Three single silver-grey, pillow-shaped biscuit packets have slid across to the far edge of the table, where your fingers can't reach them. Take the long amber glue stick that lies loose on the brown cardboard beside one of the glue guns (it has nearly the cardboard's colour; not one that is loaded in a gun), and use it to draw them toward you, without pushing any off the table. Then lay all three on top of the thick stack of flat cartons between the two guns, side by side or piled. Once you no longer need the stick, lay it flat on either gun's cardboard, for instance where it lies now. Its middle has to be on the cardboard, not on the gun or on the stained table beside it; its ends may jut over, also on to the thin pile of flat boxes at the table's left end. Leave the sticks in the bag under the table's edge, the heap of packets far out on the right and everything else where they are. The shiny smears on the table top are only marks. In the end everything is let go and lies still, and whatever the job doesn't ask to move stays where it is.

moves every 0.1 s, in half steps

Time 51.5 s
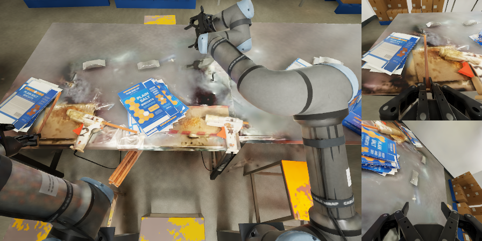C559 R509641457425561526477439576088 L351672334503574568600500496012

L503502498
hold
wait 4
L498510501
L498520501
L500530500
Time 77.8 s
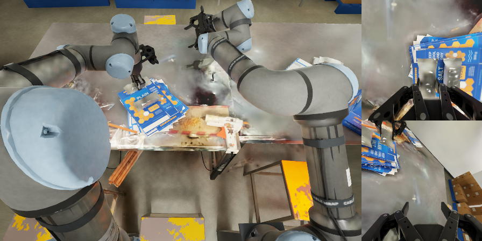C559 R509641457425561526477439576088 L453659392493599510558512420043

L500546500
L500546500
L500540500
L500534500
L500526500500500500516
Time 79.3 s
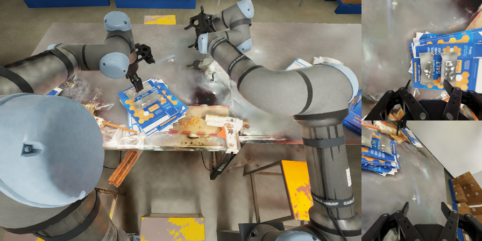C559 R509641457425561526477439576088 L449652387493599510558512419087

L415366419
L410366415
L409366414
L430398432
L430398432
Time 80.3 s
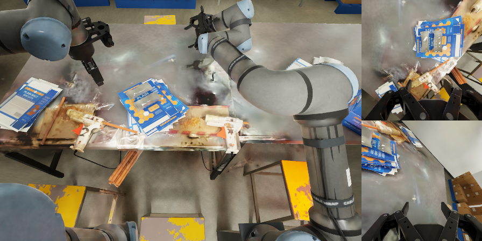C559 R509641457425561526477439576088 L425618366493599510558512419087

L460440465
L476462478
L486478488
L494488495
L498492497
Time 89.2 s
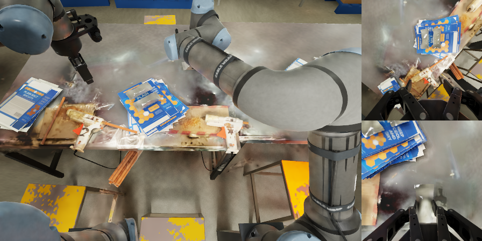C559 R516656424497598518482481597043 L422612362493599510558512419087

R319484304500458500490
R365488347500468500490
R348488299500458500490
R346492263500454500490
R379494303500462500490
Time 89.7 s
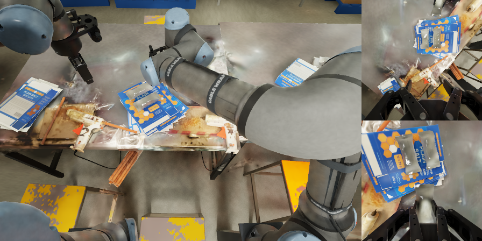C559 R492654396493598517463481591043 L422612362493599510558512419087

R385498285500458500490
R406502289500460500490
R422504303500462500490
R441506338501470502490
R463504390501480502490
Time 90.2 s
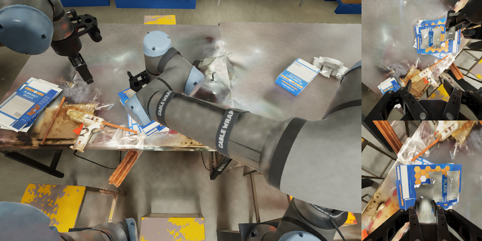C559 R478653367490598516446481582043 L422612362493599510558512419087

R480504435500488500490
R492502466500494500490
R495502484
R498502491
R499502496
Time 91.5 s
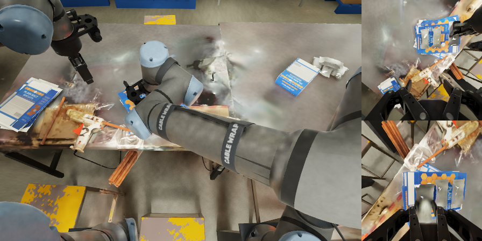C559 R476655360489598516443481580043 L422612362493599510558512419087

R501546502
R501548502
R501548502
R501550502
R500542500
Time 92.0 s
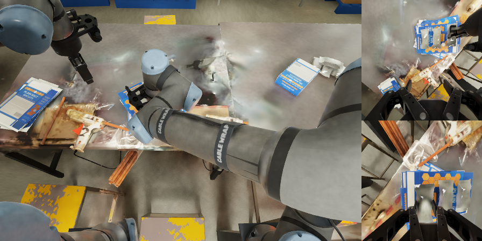C559 R476662360489598516443481580043 L422612362493599510558512419087

R502536499
R502526499500500500516
R503520500500500500516
R501514502500500500516
R501508502500500500516
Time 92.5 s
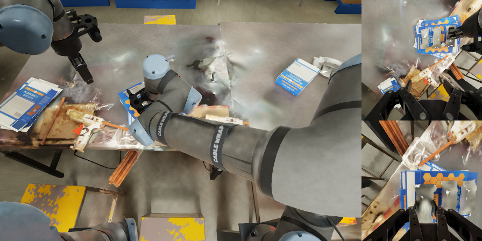C559 R476666360489598516443480580050 L422612362493599510558512419087

R503488498500500500516
R506470495
R517440489499500498530
R527414486499500498530
R546390485500500500530
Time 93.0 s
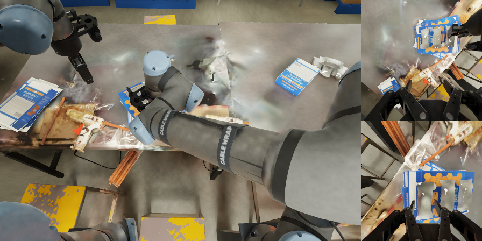C559 R478660359489598516443481580064 L422612362493599510558512419087

R565376483500500500530
R572376482500500500519
R577380481
R569400485
R559416488
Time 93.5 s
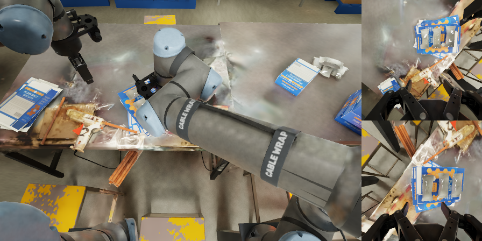C559 R488643356489598516443481580088 L422612362493599510558512419087

R541442491
R525462496
R513478497
R507488500
R503492500
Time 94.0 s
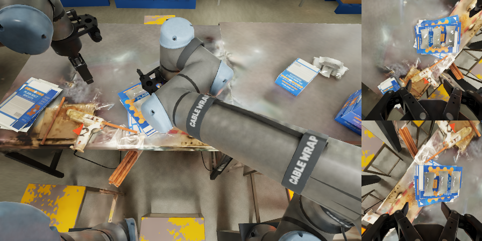C559 R492637356489598516443481580088 L422612362493599510558512419087

R501496502
hold
hold
hold
hold
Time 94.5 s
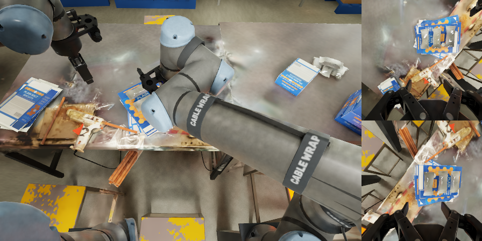C559 R492636356489598516443481580088 L422612362493599510558512419087

hold
hold
hold
hold
hold
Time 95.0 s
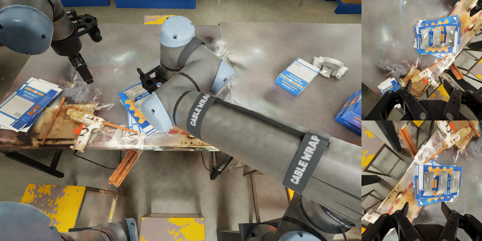C559 R492636356489598516443481580088 L422612362493599510558512419087

hold
hold
hold
hold
hold
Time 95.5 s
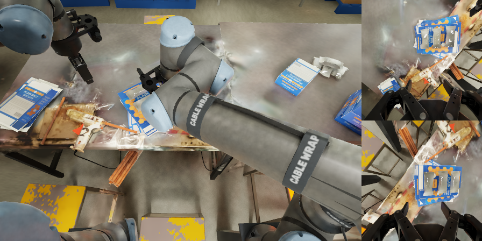C559 R492637356489598516443481580088 L422612362493599510558512419087

done
